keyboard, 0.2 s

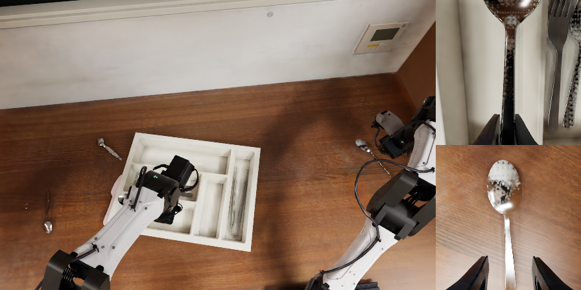R 520 823 400, 3 98 22, 86 -14 48, 34. L -174 823 211, -23 97 11, 16 -7 98, 11. Camera 917, -2 89 45, 100 2 0

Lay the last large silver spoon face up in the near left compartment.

R> a1 f3 s1 L> f3 s1 x11
